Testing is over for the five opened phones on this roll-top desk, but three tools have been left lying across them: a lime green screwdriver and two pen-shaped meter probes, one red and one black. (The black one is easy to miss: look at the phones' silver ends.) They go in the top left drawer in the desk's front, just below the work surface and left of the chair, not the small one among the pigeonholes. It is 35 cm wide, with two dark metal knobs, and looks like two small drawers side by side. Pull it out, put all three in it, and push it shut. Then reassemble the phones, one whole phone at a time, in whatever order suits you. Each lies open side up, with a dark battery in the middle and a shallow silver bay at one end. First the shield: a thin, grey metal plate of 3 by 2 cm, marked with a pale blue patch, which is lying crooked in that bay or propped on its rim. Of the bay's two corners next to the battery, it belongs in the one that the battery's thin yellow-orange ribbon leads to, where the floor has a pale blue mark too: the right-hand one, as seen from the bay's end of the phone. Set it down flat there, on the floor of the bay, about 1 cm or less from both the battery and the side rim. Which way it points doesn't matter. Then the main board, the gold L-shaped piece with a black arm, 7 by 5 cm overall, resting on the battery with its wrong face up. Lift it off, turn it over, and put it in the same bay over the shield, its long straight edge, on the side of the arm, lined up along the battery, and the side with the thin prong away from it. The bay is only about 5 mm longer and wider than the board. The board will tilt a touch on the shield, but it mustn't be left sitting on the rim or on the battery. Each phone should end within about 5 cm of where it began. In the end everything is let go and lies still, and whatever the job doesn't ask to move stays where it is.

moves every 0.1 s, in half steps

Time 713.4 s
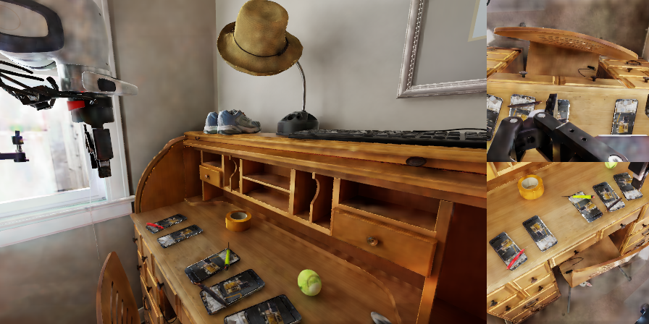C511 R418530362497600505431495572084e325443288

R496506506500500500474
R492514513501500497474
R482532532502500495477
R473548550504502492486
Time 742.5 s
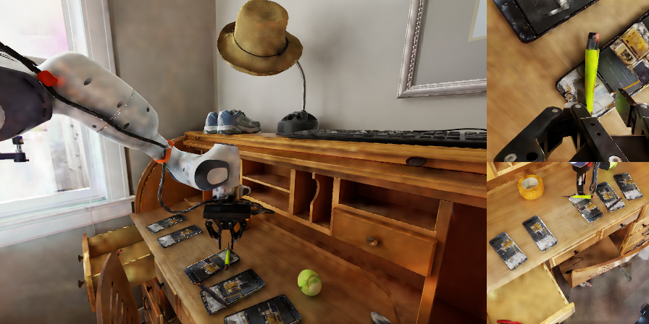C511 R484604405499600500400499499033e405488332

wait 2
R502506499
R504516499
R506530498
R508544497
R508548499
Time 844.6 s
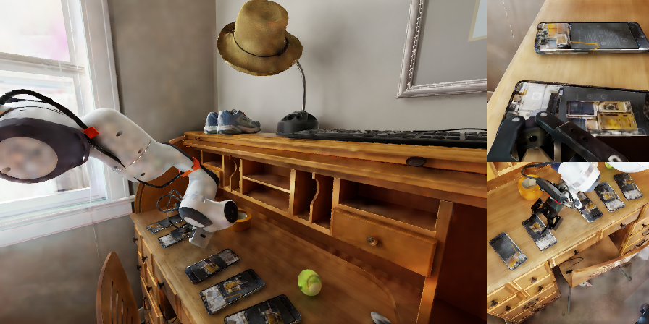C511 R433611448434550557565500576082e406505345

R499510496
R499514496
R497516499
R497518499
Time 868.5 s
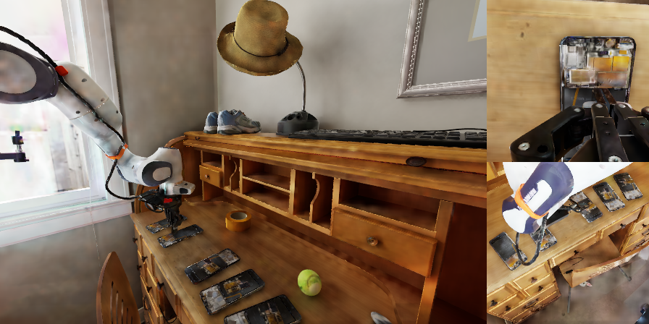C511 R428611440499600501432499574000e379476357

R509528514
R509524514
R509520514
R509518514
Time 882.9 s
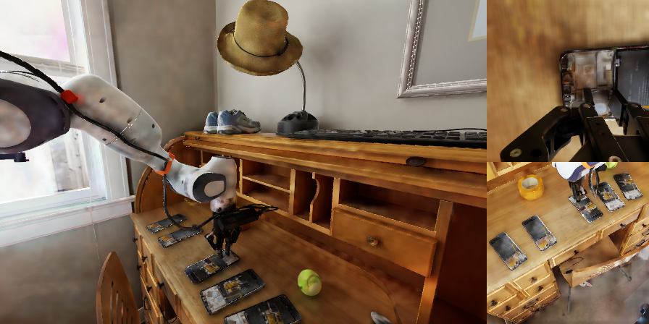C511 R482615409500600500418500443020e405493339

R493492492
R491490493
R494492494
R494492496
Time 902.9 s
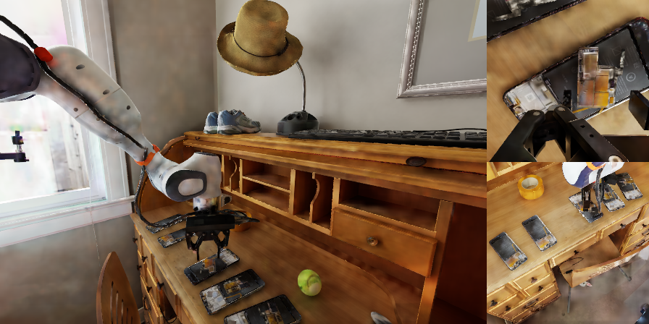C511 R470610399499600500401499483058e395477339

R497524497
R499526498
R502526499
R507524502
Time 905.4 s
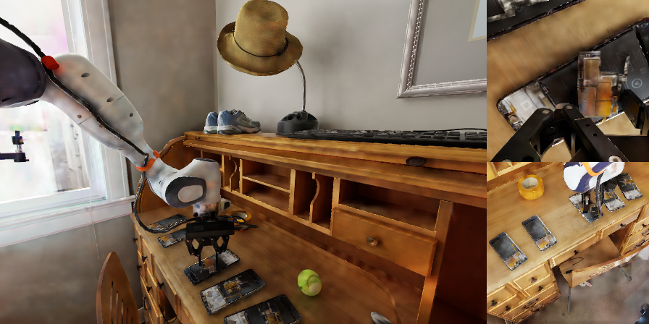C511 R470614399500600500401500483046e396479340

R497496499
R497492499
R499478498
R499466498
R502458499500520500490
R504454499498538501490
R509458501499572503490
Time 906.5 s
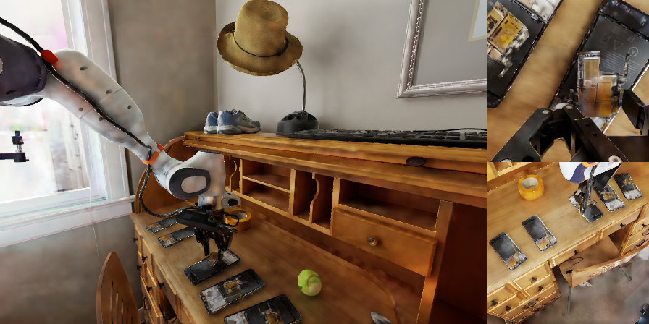C511 R475608400501600499413502549046e393478344

R522488515505630502490
R523494517505632502490
R525500517505632502490
R525504517505632502490
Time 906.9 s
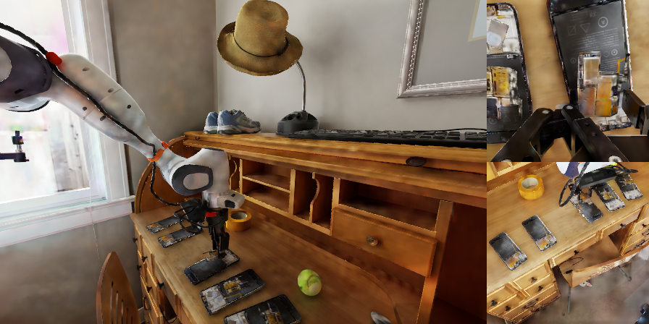C511 R479607401502600499462502593046e391480348

R527506518505632502490
R527508518505632502490
R527508518506632504490
R527510518506630504490
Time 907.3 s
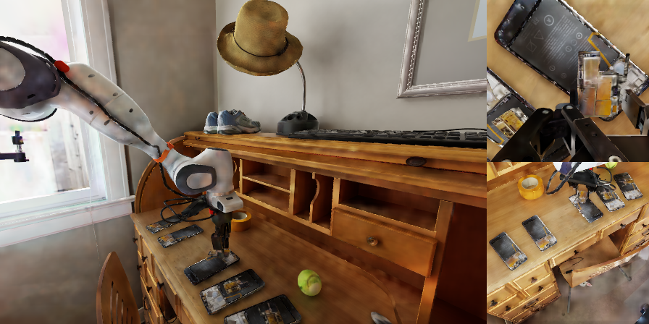C511 R483607403503600499528500596046e390483353

R529510515506626504490
R524518513504602505490
R519526512504580505490
R512532509504550505490
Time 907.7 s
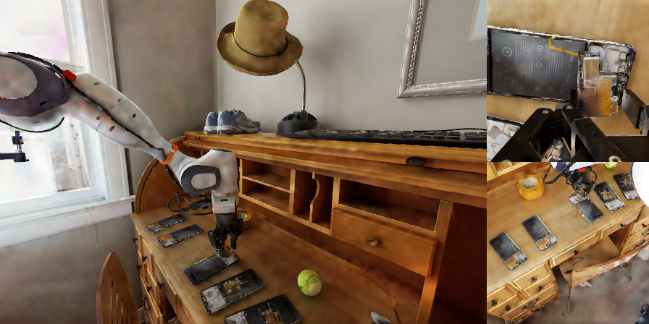C511 R486609404502600498571500571046e390488357

R506534506504528505490
R501530504504514505490
R501524504506508504490
R501516504506506504490
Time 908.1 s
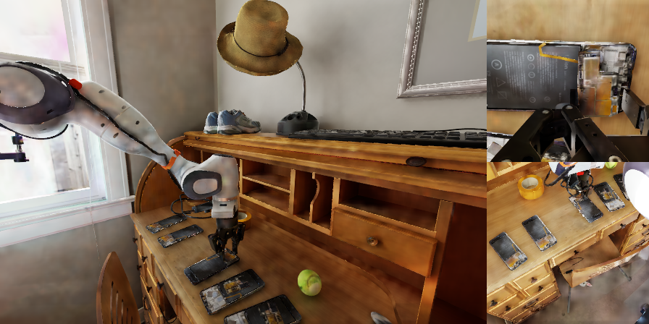C511 R487613404502600497576500565046e391491358

R501510504506506504490
R501508504505504502490
R501506504506504504490
R499506503506504504490
R499504503506504504490
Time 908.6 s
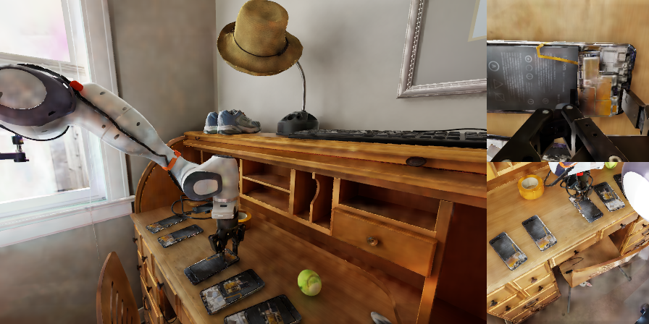C511 R487613405502600497576500565046e391492358

R499504503506504504490
R500504500505502502490
hold
hold
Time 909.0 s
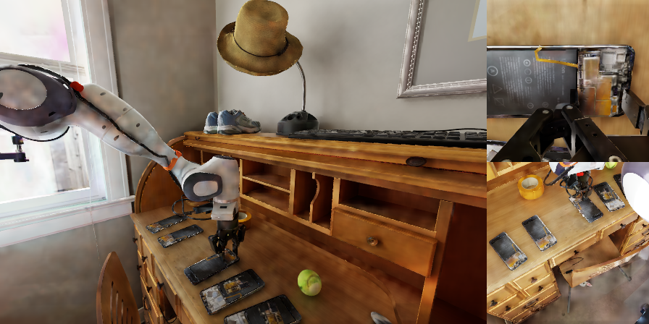C511 R487614405501600499578500563046e391492358

hold
hold
hold
hold
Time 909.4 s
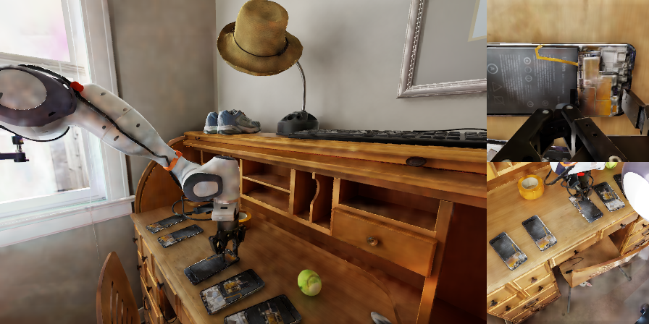C511 R487614405501600499577500564046e391492358

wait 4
R499500503
R499500504
R499500504500502500490
R499502504
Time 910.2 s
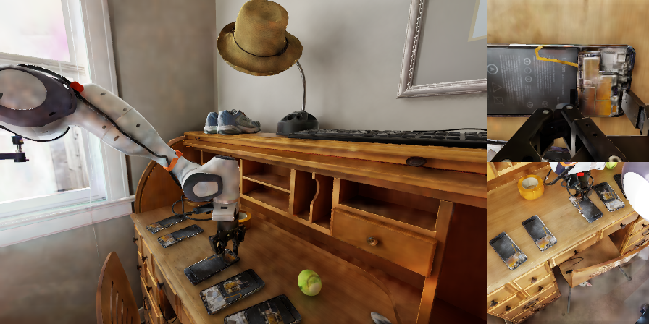C511 R487614405501600500577500564046e391492358

R501502504500504500490
hold
hold
hold
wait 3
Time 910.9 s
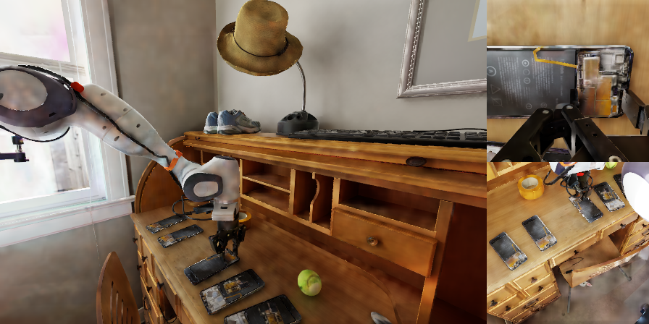C511 R487614405501600500577499563046e391493358

hold
hold
hold
hold
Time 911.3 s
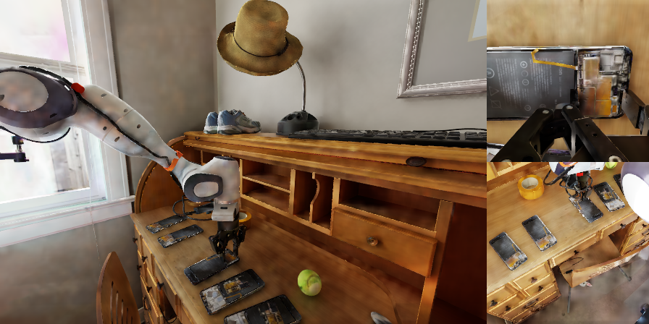C511 R487614406501600500578499563046e391493358

hold
R499498498500500500514
R499498498500500500510
R499498498500500500509
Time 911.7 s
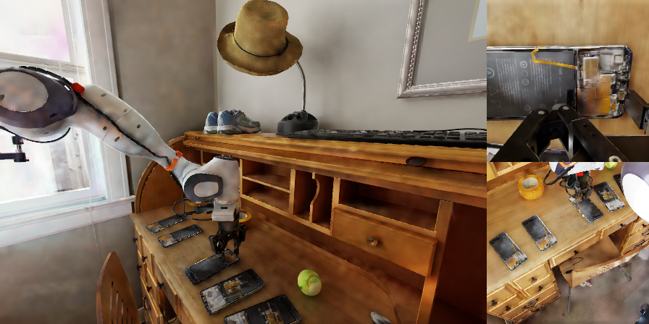C511 R487614406501600500578499563053e391493358

hold
R499496498
R499492498
R501478496
R504462492
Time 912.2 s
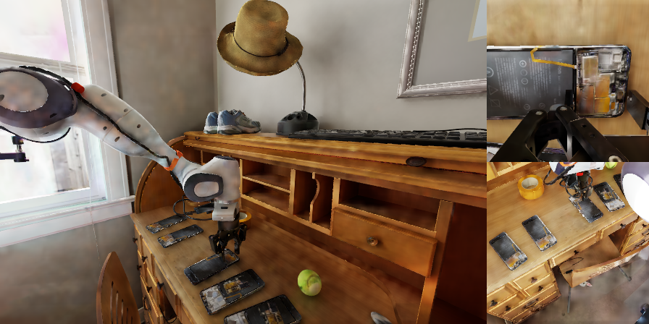C511 R488614406501600500578499562055e391493358

R505454490
R504450486
R501460485
R497474486
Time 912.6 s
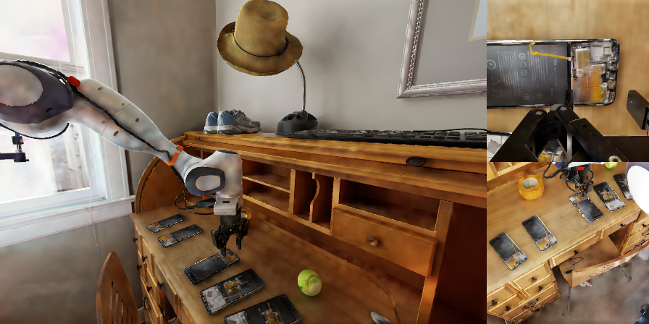C511 R489609405501600501579499562055e391491357

R495486487
R493492487
R493492487
R494492489
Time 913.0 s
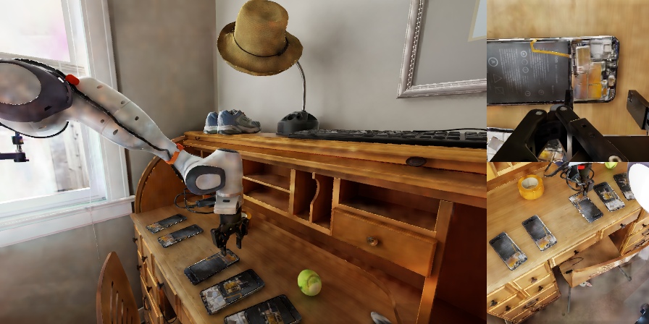C511 R489608405501600501579499562055e391490356

R493494492
R494496496
R495498498
hold
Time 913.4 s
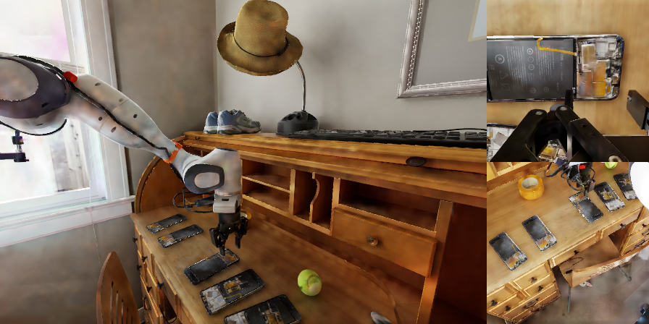C511 R488607404501600500578500562055e391489356

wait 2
R504502501
R504500501
R503500503
R503502503
R503502503
R503502503
R499500492500492500500
R497496480500484500500
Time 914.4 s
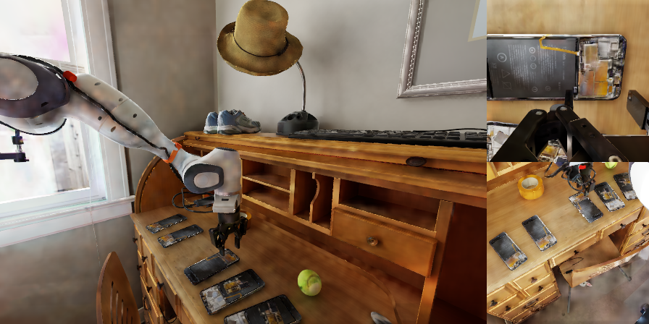C511 R488607403501600499577500564055e390488356

R485492446500460500500
R476486413502440499500
R461488378503416501500
R448490357503402503500
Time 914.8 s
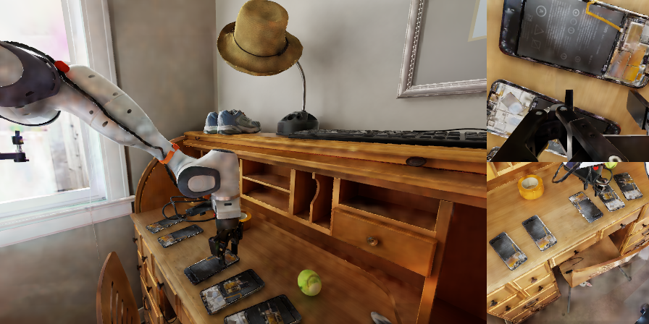C511 R487607391502600498553501585055e390482352

R441496362504400505500
R439502373505404502500
R447502408505426502500
R457502437504446501500
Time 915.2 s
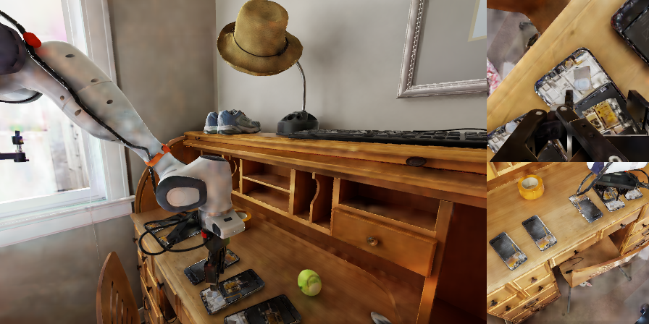C511 R481609373500600498514502599055e390474343

R470496470504468501500
R485494493504484499500
R492492503504492499500
R499492504
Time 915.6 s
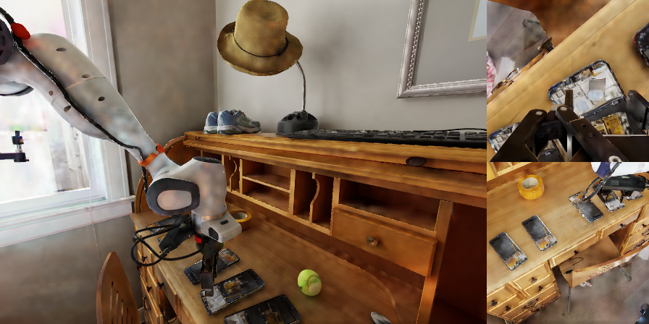C511 R477609369500600499500501600055e390471340

R501494502
R504494499
R504496499
R502496499
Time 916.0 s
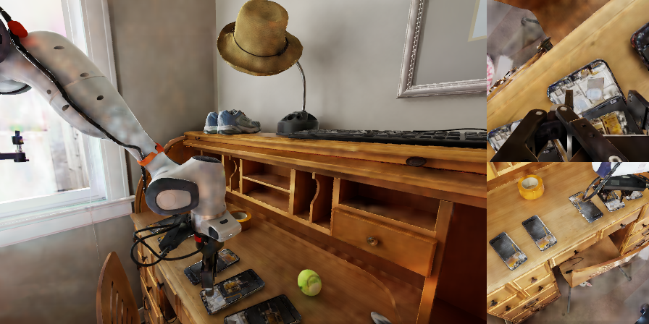C511 R478608369500600500500500600055e390470339

R500498500
hold
hold
hold
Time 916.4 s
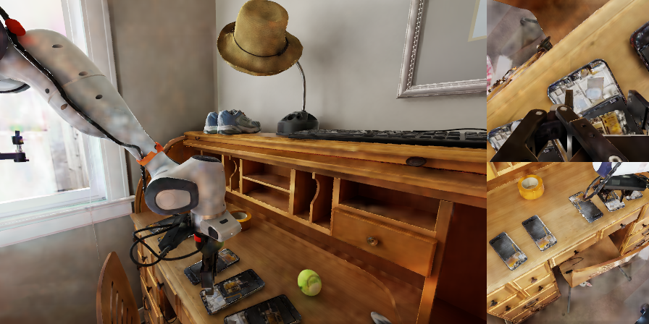C511 R478608369500600500500500600055e390470338

hold
hold
hold
R504506499500500500476
R506512498500500500476
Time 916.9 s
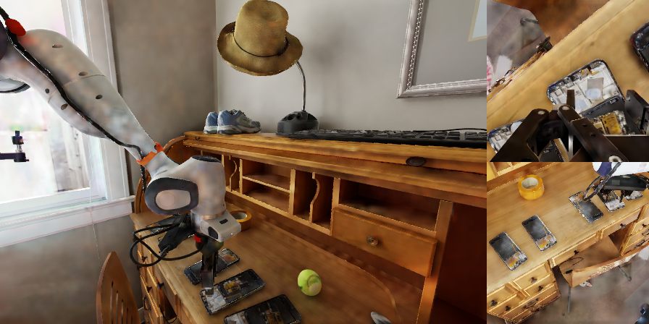C511 R477608369500600500500500600047e390470338

R508522499500498500479
R512532498500496500488
R513538500
R513540502
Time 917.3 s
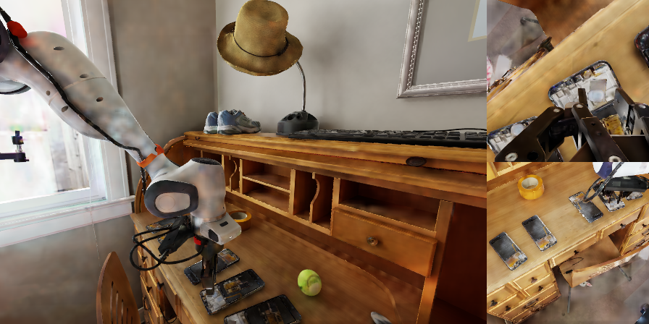C511 R477610369500600500498500600030e390471338

R514534504
R515528505
R515522505
R515518507
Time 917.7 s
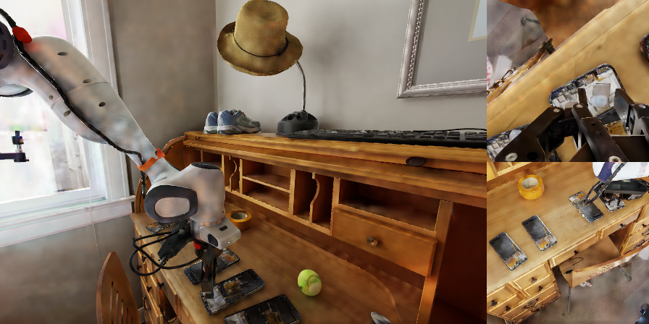C511 R477612368500600500498500600030e391472339

R515516507
R515514507
R517514505
R517514505
R515514505
R510512505
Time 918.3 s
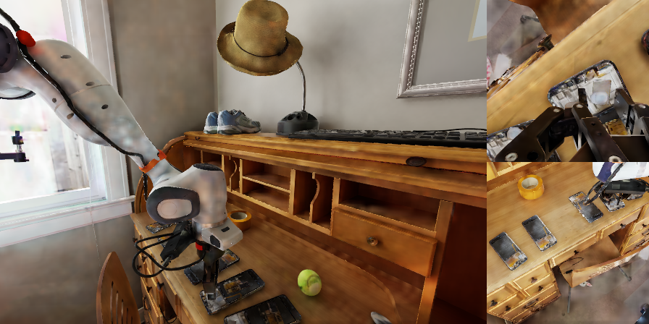C511 R479613369500600500498500600030e392473339

R506508504
R501502504
hold
R496496501
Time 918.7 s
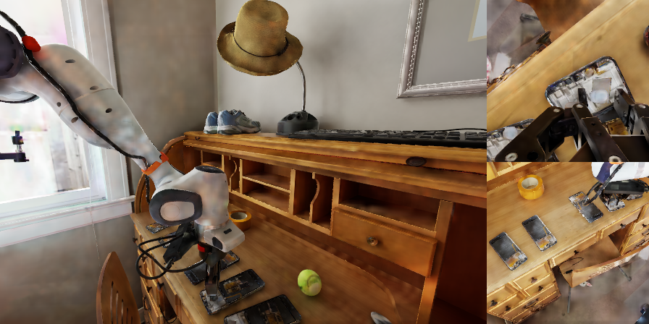C511 R480614369501600500497500600030e393474340

R496496499
R494496500
R494496500
R494496500
R496496499
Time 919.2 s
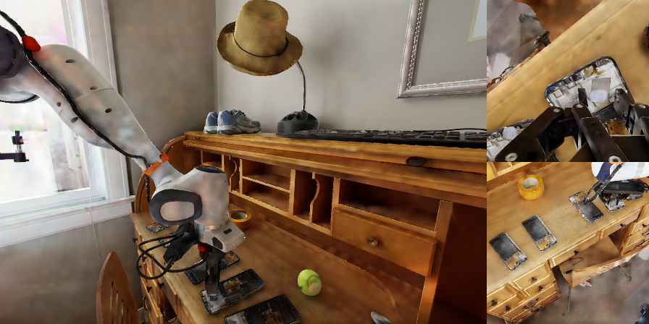C511 R480614369501600500498500600030e393474340

R496496499
R496496499
R495498498
R495498498
R496500499
R496502499
R496504499
R496506499
R496506499
R497506497
R497506499
R499506498
R499506498
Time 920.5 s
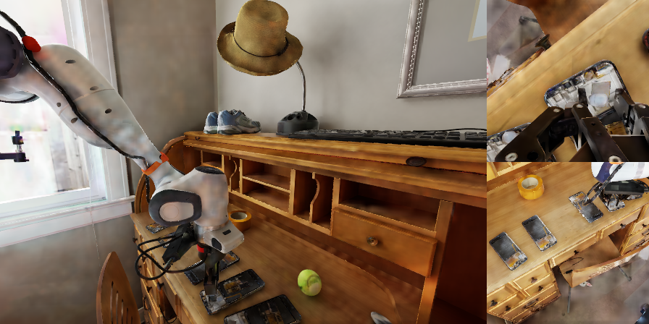C511 R479615369500600500498500600030e393474340

R500504500
hold
hold
hold
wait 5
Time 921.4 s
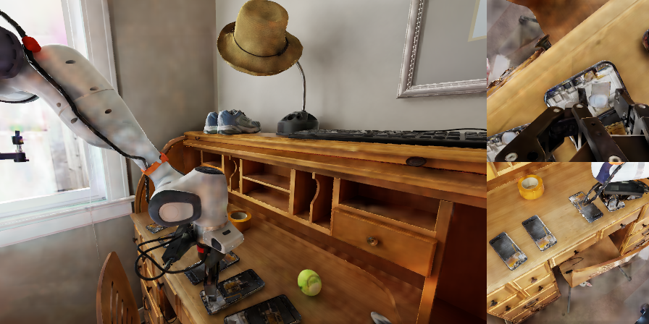C511 R479615369500600500498500600030e393474340

hold
R501502497500500500470
R501502497500500500470
R499502498500500500473
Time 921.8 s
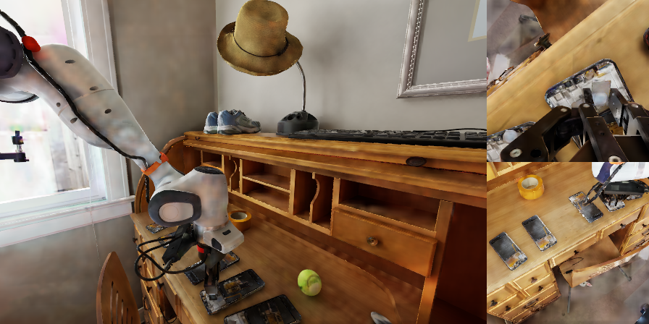C511 R479615369500600501498499600020e393474340

R498504501500498500480
R498504501500498500480
R498504501500498500480
R498498501
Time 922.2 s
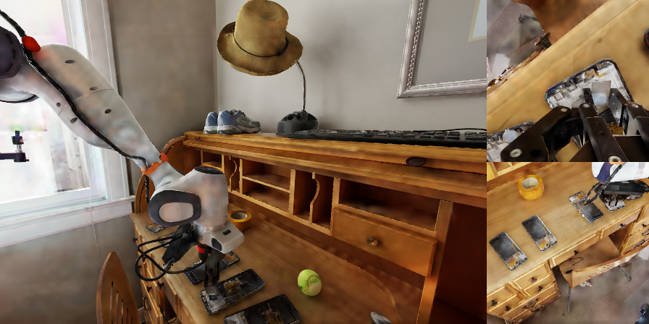C511 R479615369500600501497499600020e393474339

R498494501
R498482501
R498468501
R504462494500484500490
R511454488500470500490
R522454473498444501490
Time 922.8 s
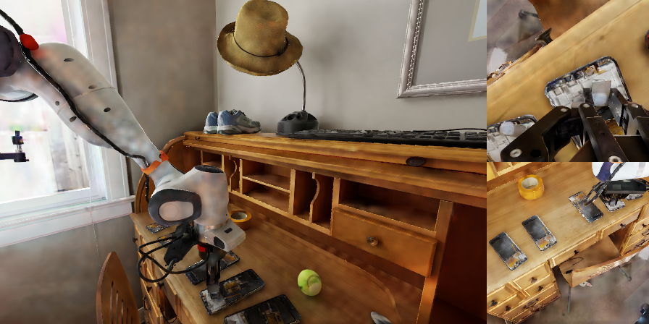C511 R480613369501600501488499599020e393474339

R533460461498424501490
R532472459496426501490
R530484464496434501490
R520494478494456502490
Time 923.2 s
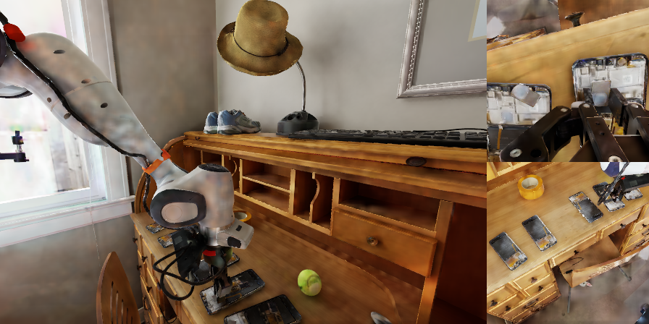C511 R483612364501600503456498590020e395473334

R511502490494474502490
R508506497494486502490
R510508499494492502490
R514504497494496502490
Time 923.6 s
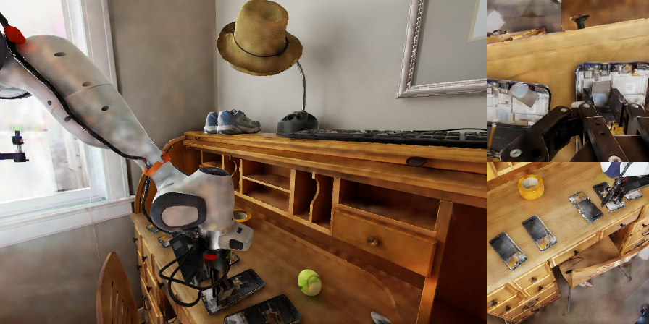C511 R483614364500600503450498586020e396474333

R517500494494496500490
R517494494
R517492494
R517490494
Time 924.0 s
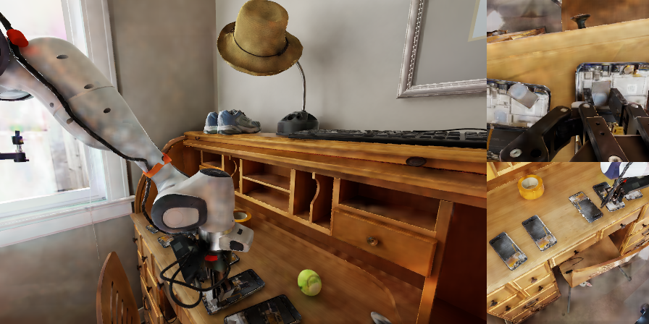C511 R483615364500600502449498586020e397475334

R517492494
R513492493
R508494493
R504498494
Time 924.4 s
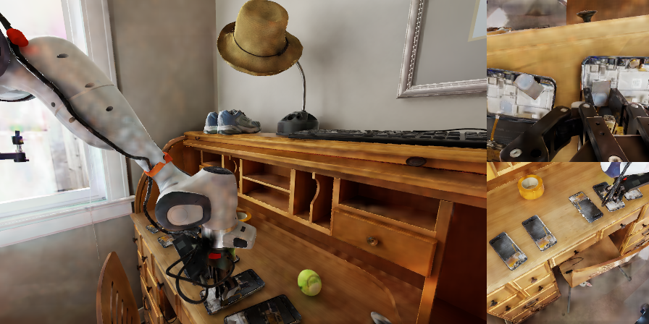C511 R485614364500600501447500585020e397475333

hold
hold
hold
hold
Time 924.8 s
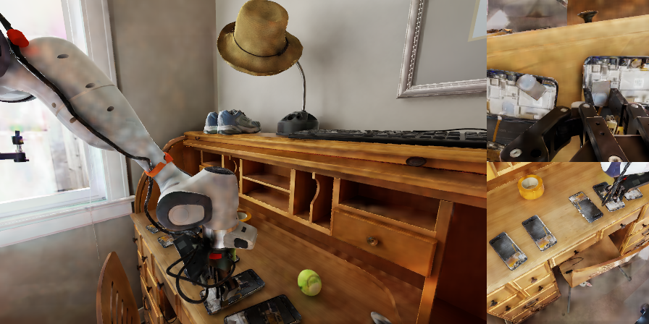C511 R485614363500600500448500585020e397476333

hold
hold
R498498501500500500540
R498498501500500500540
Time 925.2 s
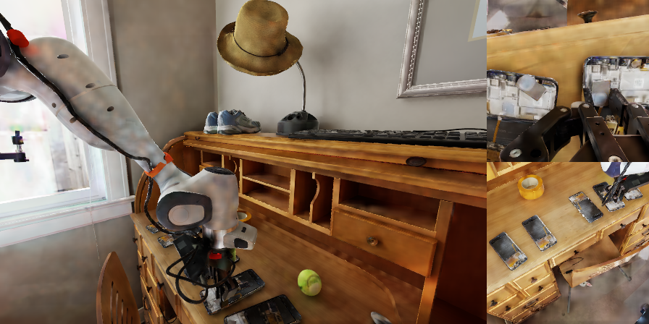C511 R485614363500600500448500586025e397476333

R498492501500500500540
R498486501500500500540
R496472501499498503540
R494458502498494505537
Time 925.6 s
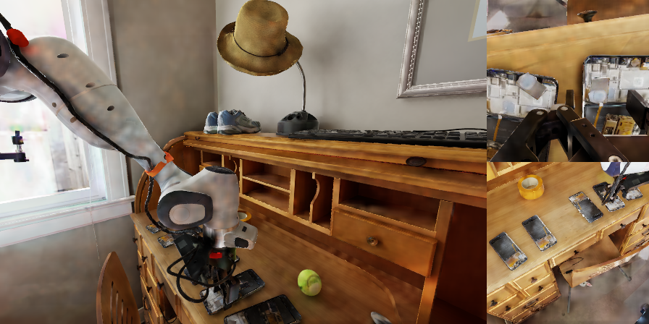C511 R485613364499600500448500585057e397476333

R487450507490476514528
R482448510483458523520
R478452516473440531512
R478460522466426535500
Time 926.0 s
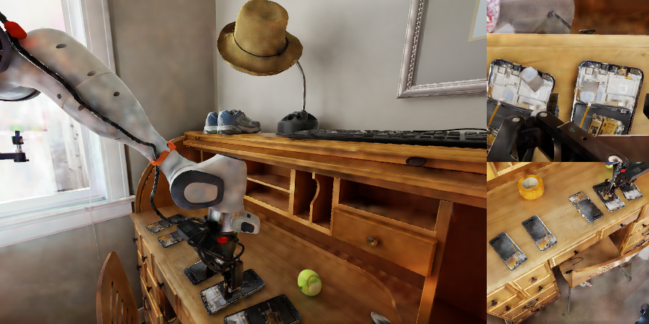C511 R482606364488599488433501574082e397476335

R482472527459420535500
R487486530457416534500
R504500530451416530500
R521510529450414526500
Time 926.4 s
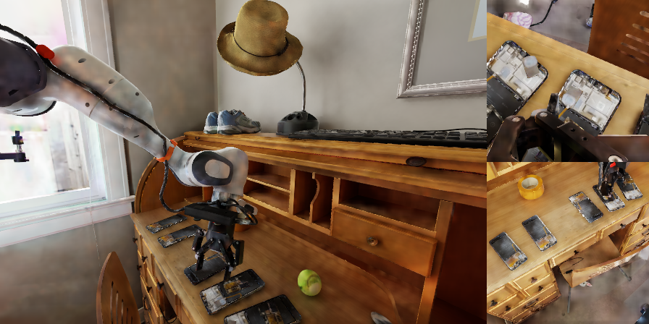C511 R478600366483589458409502541082e397483344

R546518528446414521500
R564526526444414515500
R575530527442416510500
R579534527443416505500
